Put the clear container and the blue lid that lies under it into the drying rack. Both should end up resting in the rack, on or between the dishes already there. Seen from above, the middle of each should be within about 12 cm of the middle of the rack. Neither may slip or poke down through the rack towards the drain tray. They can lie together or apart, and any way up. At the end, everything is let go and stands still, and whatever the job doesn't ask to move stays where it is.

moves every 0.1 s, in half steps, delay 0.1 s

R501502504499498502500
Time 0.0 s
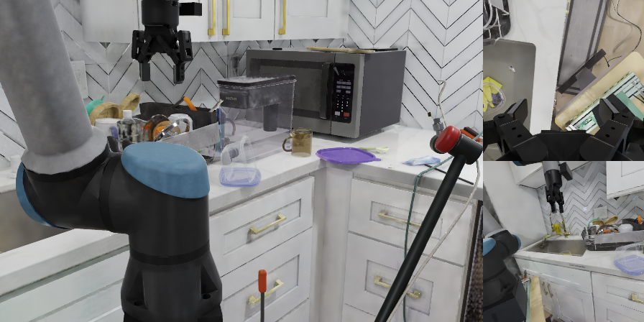C516 R460529493497600497583500444085

R501504512497496505500
R502510528495490514500
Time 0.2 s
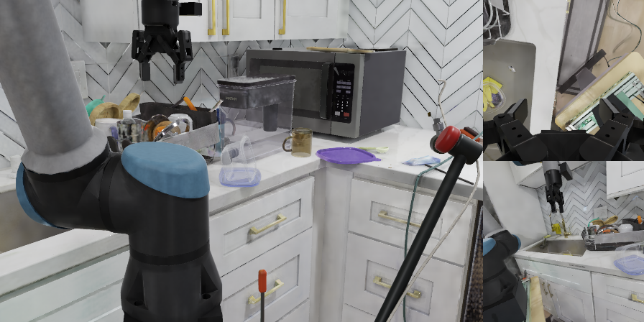C516 R460529493497600497583501445085

R507518546490486521500
R511526565489480531500
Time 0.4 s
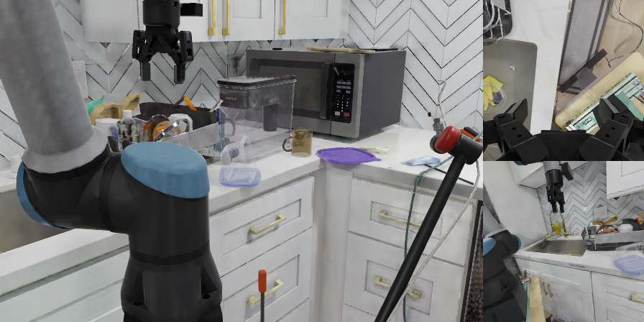C516 R461529495495600496584502446085

R518534586487474542500
R528542604488472552500
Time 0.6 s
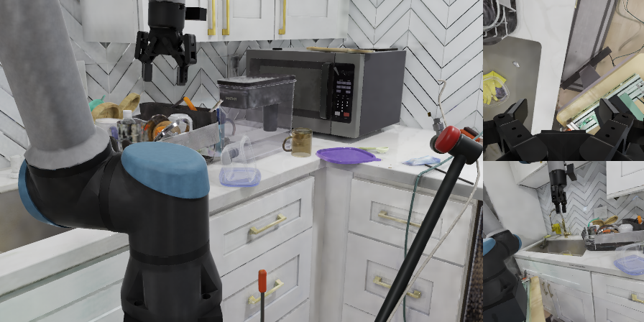C516 R461531499488599493586507450085

R538550620491470560500
R552558636497470568500
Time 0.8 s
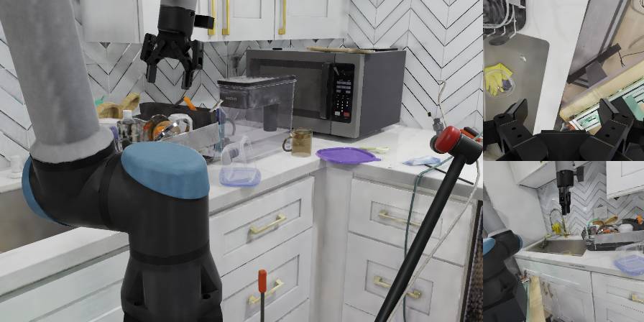C516 R463533506478597489588515455085

R567564647505472573500
R585572655512474577500
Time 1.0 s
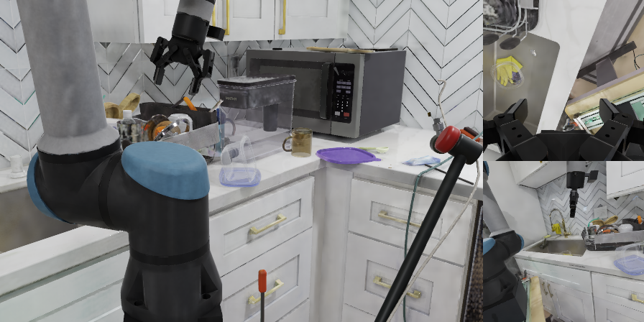C516 R466537514465593487588527461085

R603578659521480579500
R619586659529486580500
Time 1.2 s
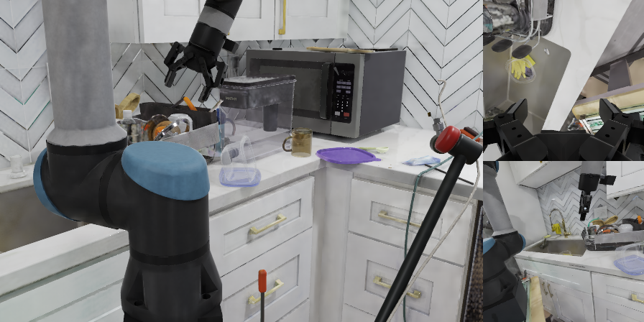C516 R471541523451586487584542467085

R635592655537492578500
R648598648544498572500
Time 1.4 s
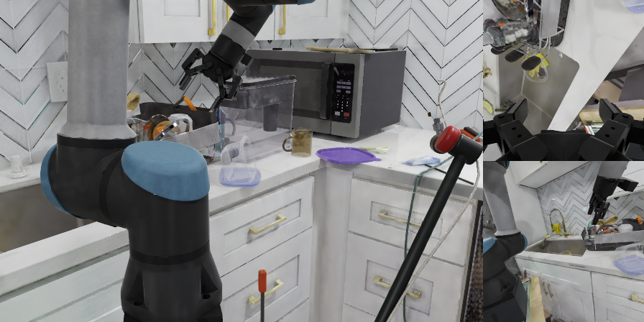C516 R478546533438578490577558472085

R656600638546506567500
R661602625549510558500
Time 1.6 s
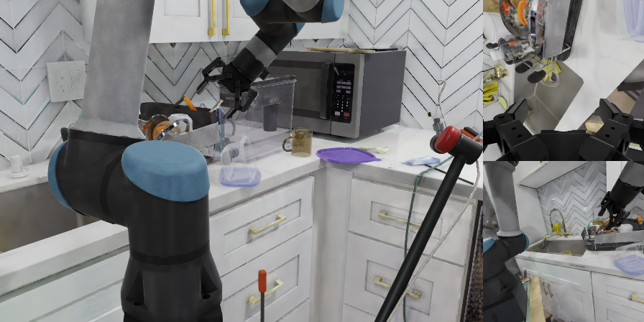C516 R487551542427568497567571479085

R657600609547516551500
R649596593545518543500
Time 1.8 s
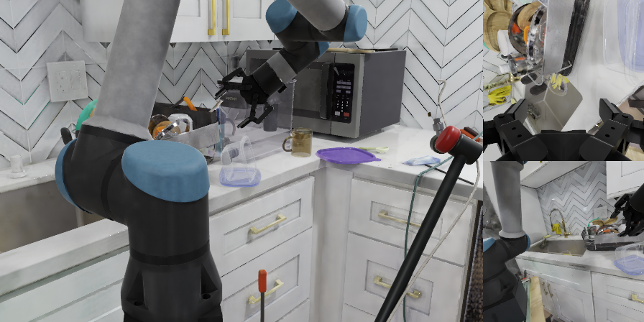C516 R496557550419559505558580485085

R634588573539518534500
R612574556533516527500
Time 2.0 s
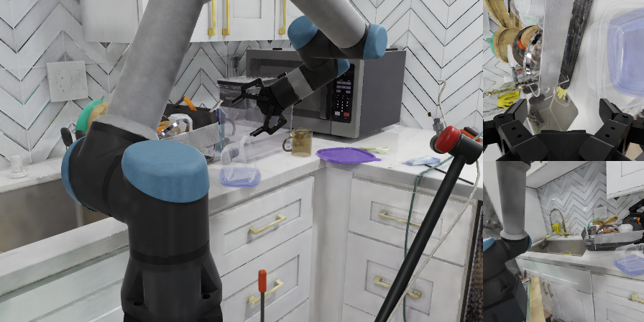C516 R505563555415551513550586491085

R583556538525512519500
R554538522515508513500
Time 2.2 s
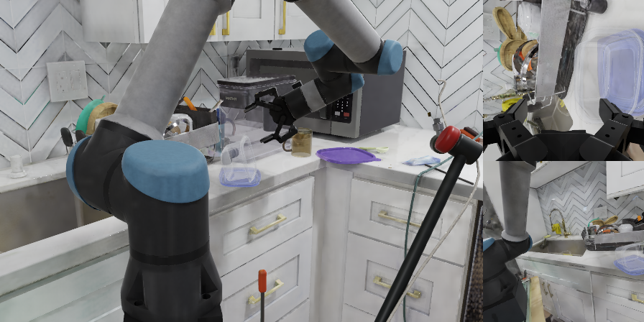C516 R511567558413545519545589495085

R531524511508506508500
R515516505503504505500
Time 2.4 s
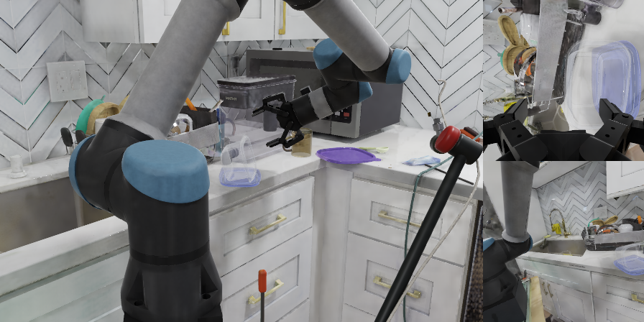C516 R514568560412543522543590498085

R509510502
R504508501
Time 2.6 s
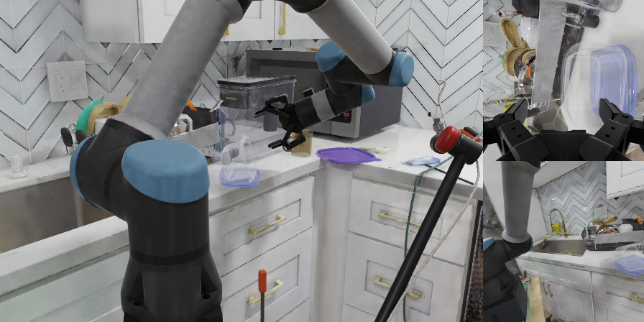C516 R515569560412542522543590498085

R502506500
R502504500
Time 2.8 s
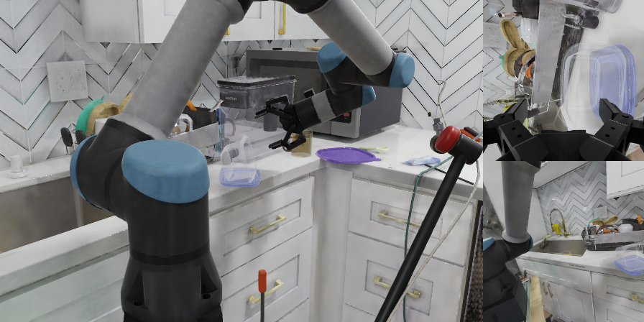C516 R515569560412542523542591498085

hold
hold
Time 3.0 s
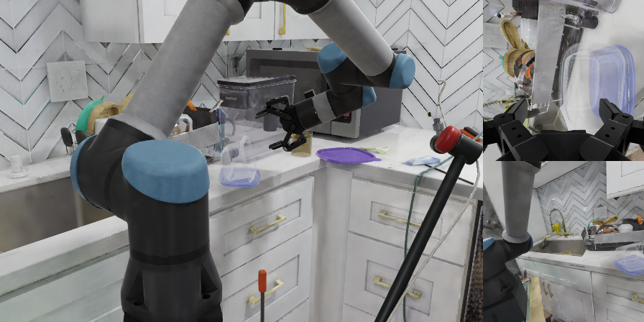C516 R515570560412541523542591497085

hold
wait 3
R488504501500502498475
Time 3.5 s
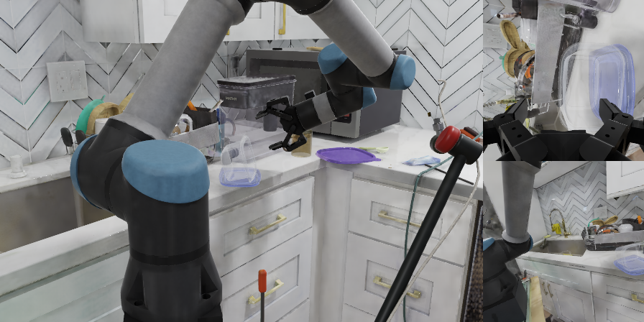C516 R515570560412541523542591497085

R478510501500504498475
R467516501500506498475
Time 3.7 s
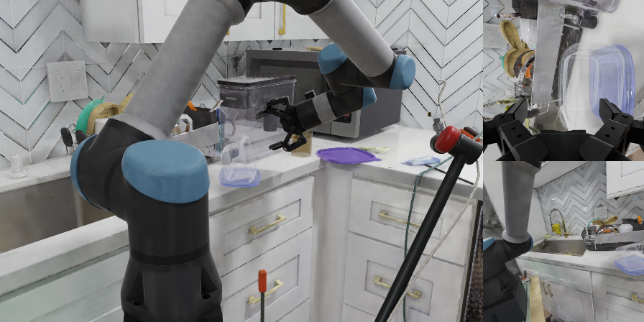C516 R515570560412542523542591497085

R458518504500508500490
R456518504500508500488
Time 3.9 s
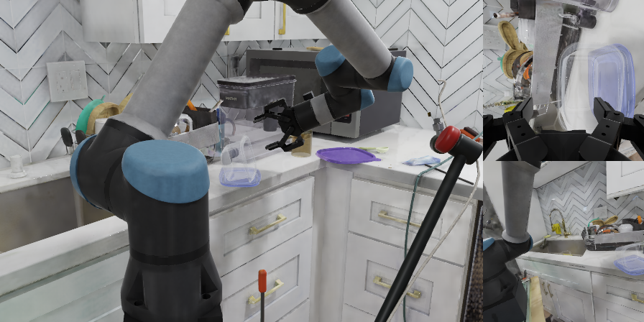C516 R513571560413542524542591496060

R454516507500508500484
R453516509500504500484
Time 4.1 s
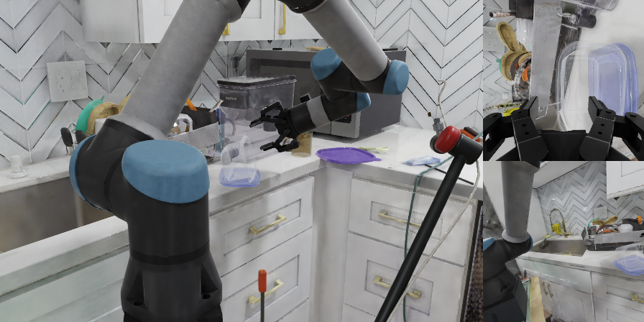C516 R511573561413542526542591495060

R451516511502502500484
R451516511
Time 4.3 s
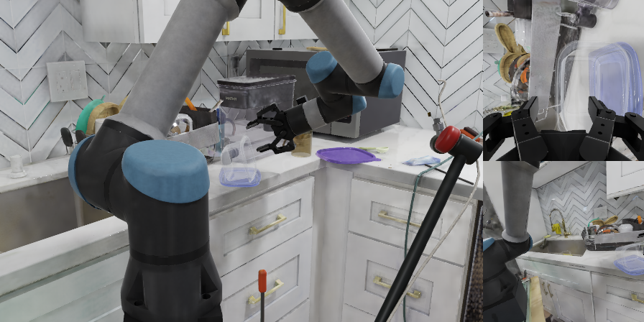C516 R509574561413542527542591495048

R451516511
R457514510
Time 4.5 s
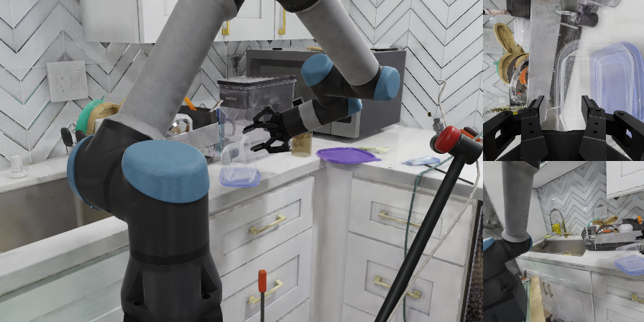C516 R506575562413542527542591495044

R463510509
R473506506500500500460
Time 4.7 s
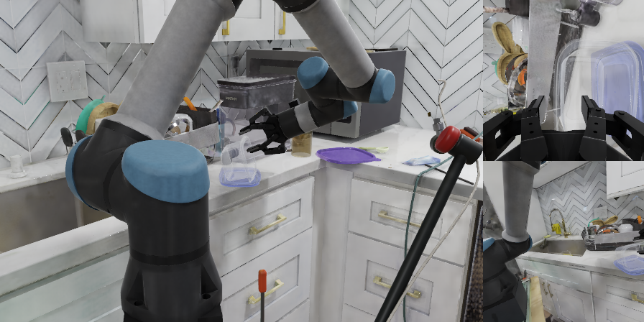C516 R504576563413542527542591496044

R481502505500500500460
R486500501500500500460
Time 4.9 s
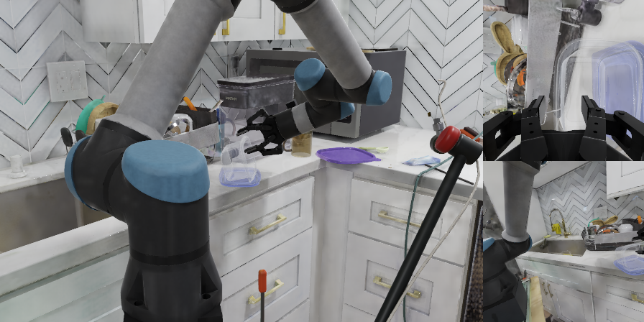C516 R503577563413542527542591496044

R490500500
R492498500500500500469
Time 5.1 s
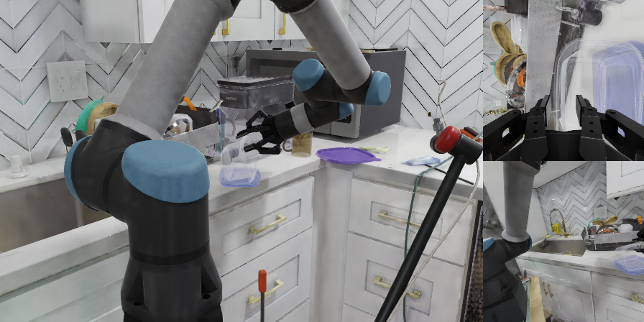C516 R502577563413541528542591495017

R494498499500500500483
R493498497500500500485
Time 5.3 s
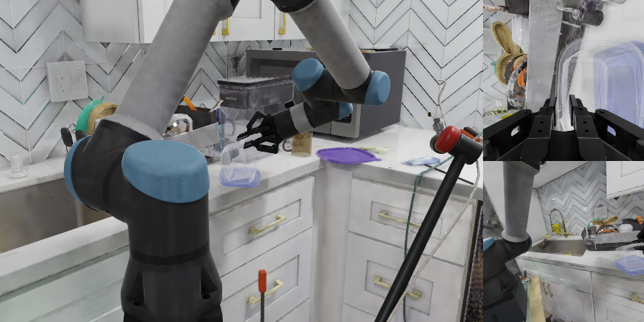C516 R502576563413542528542591496015

R495498497498500500485
R495498497498500500485
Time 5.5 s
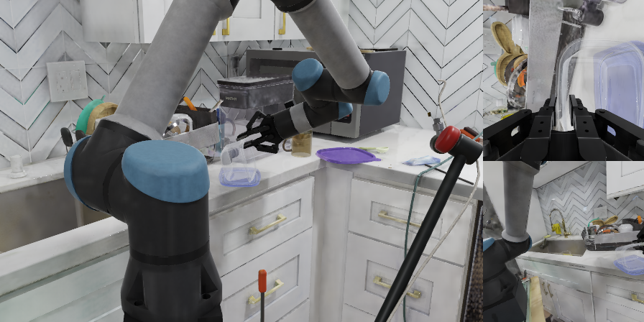C516 R502576563413541528542591496015

hold
hold
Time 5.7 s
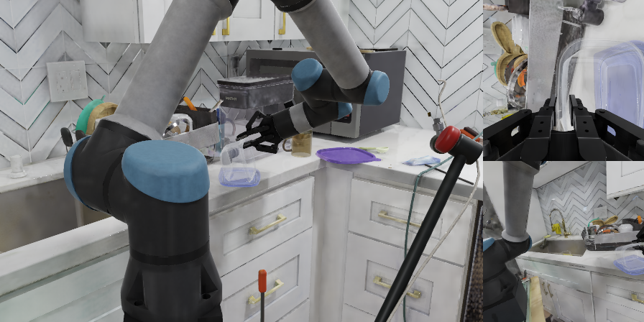C516 R501576563413541528542591495015

hold
hold
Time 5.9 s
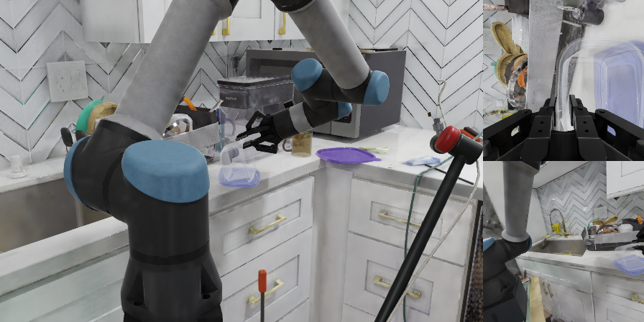C516 R501576563413541528542591495015

R500474498
R500452498
R490410492505508495490
R480376486512516489490
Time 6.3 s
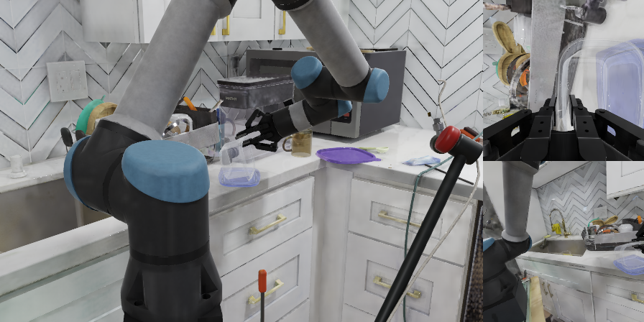C516 R501573563413542528542591495015

R469352483517524484490
R460336479520528481490
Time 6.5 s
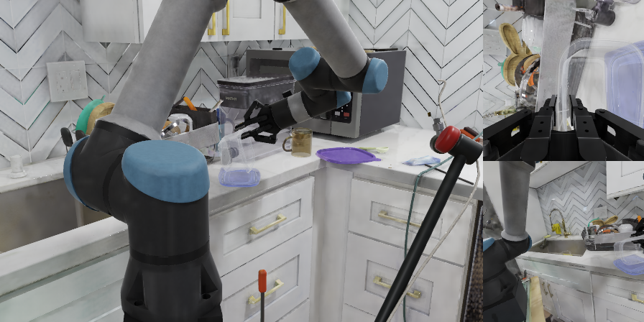C516 R499565562415543531544590495015

R446334482522532479490
R435332484522534479490
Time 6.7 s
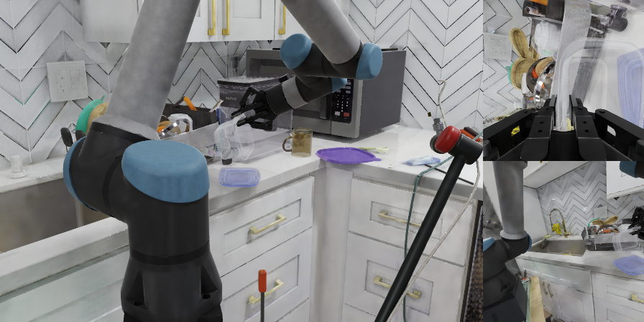C516 R497555561419545538548588496015

R420336492522534479490
R433376495517526484490
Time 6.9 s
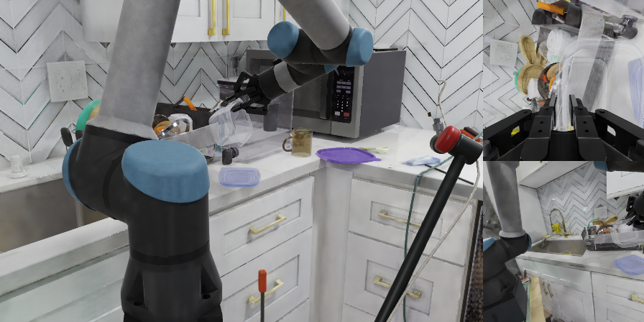C516 R493545560425547546552586496015

R424380499519526483490
R417380503519526483490
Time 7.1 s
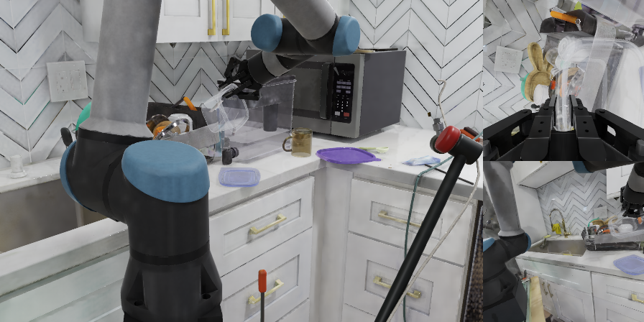C516 R488538560429548552555584496015

R407370507521528483490
R423394506517522486490
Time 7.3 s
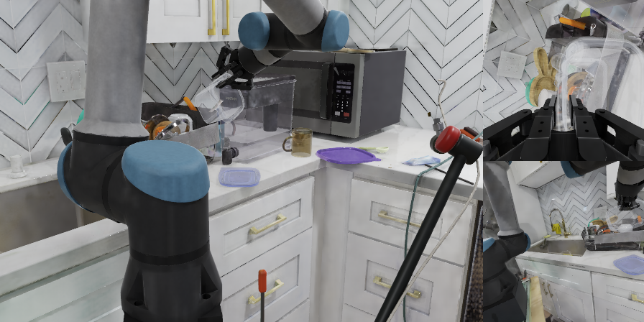C516 R483531560434549557557582496015

R446424504512516491490
R467456501507510496490
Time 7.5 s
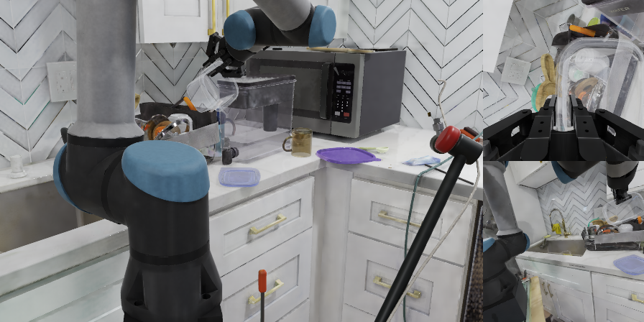C516 R478524560439549562560580496015

R484478502503506497490
R494490499
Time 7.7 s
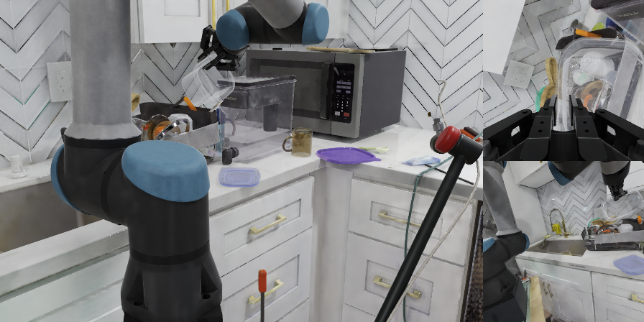C516 R477522560440548564560580496015

R498496500
hold
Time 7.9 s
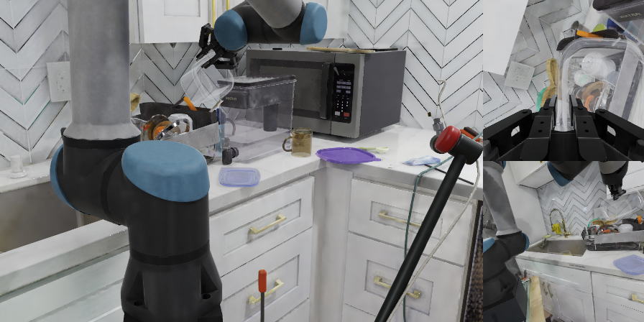C516 R476521560441548564560580496015

hold
hold
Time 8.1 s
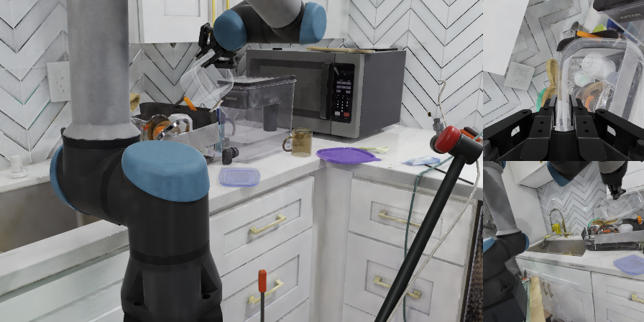C516 R476521560441548565561579496015

hold
R492504508
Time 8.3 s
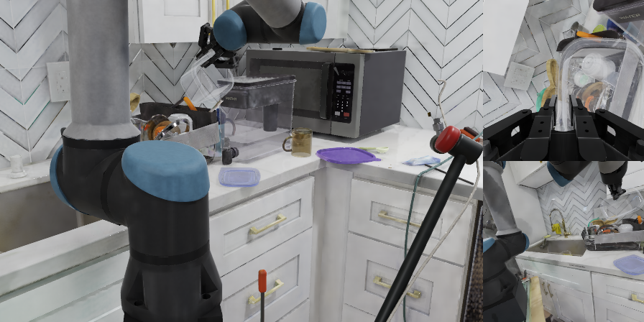C516 R476521560441548565561579496015

R468510530498498499490
R430518561498496499490
R386528594497494497490
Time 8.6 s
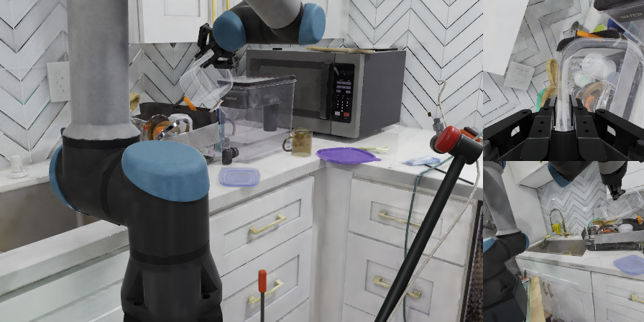C516 R474522562441549564561579496015

R341534619497496497490
R304540630
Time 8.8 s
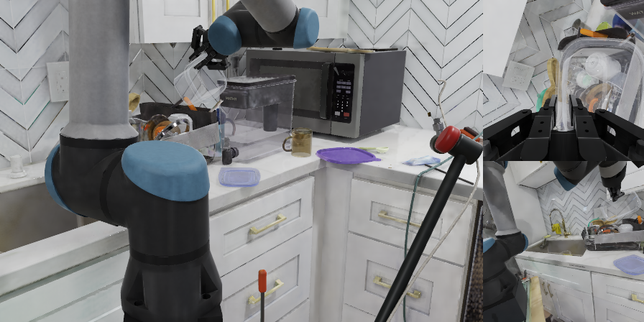C516 R467523568440550563562579496015

R287540624500498502490
R291536608503498503490
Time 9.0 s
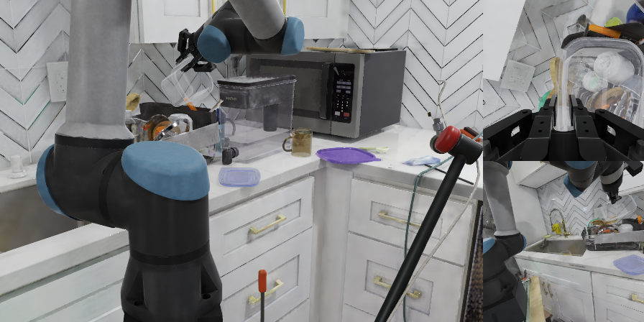C516 R455526576440551562562578496015

R328530581503500505490
R381520552
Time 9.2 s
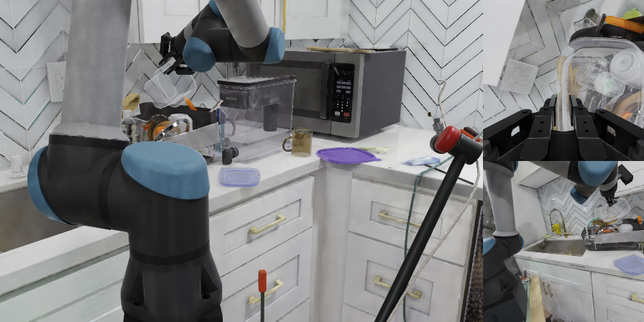C516 R443528582440550562562579497015

R427512531
R463506517
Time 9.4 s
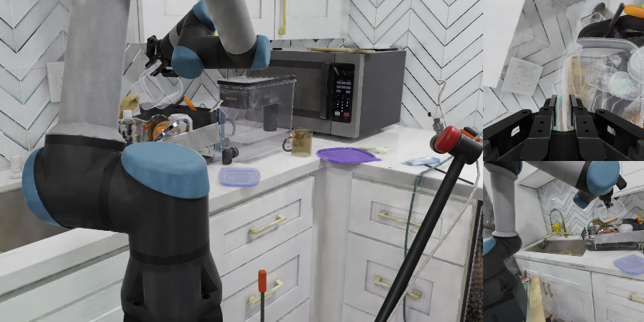C516 R436529585439549563561579497015

R482504510
R493502506
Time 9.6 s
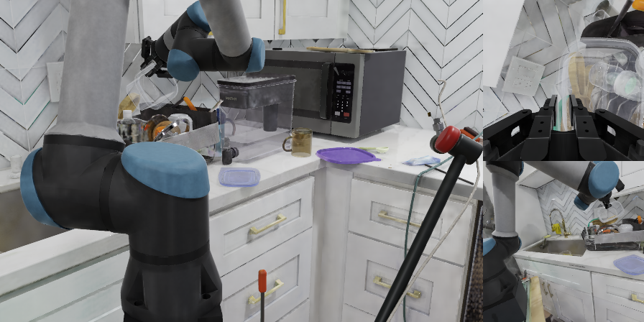C516 R434529586439548563560580497015

R497502505
hold
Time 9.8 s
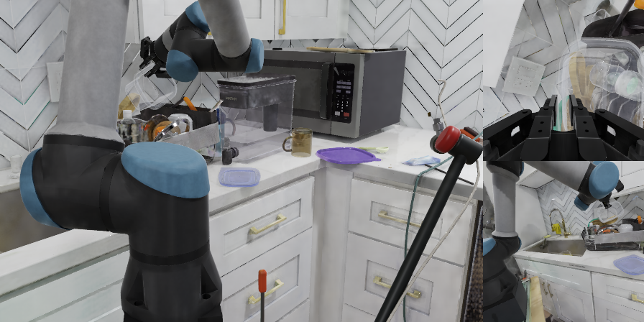C516 R434529586439548563560580497015

hold
hold
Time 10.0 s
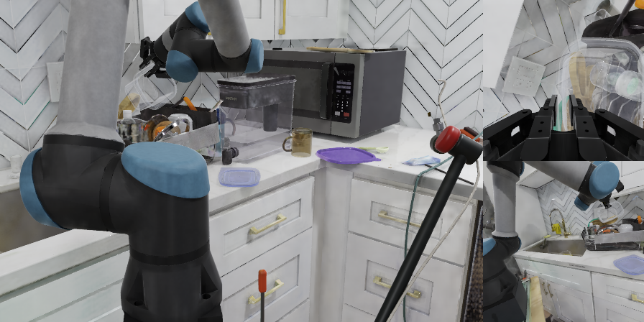C516 R434530586439548563560580497015

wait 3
R491504504504498499490
R481510508505498497490
R472514513507496496490
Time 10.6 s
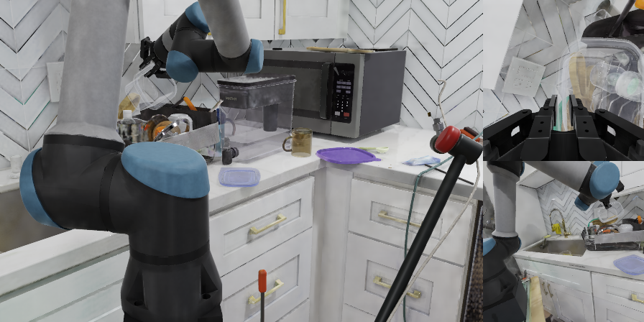C516 R433530587439548563560580498015

R465518516509496494490
R471514515507498494490
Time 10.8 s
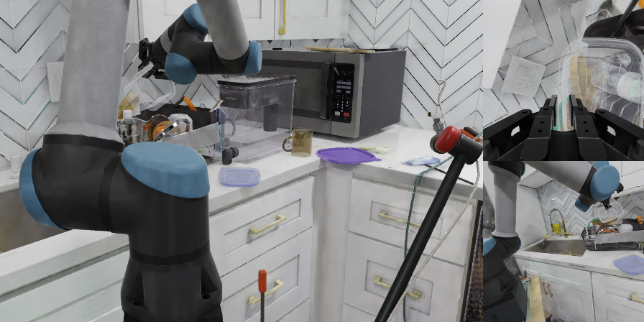C516 R431531587439548563561579499015

R471518515507498494490
R471522515509498494490
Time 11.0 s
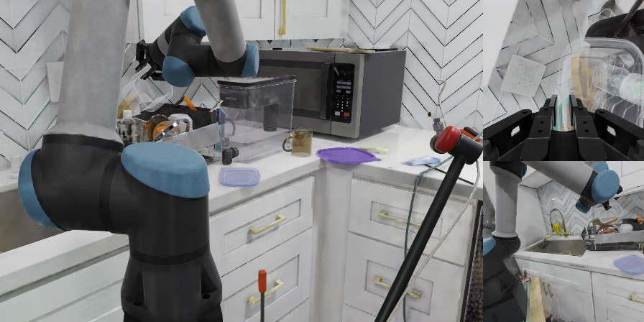C516 R430532588439547564562578501015

R471526515509496494490
R470528513509496494490
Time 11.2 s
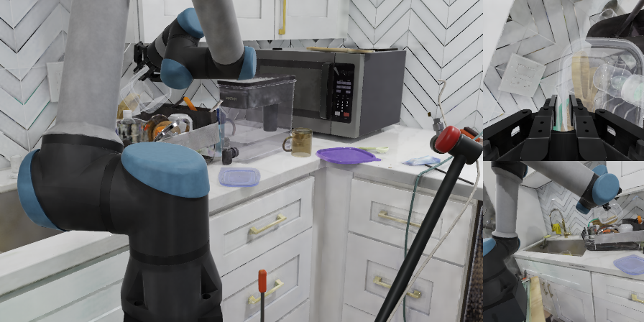C516 R428533589440547564563578502015

R476532510509498496490
R479536507511498495490
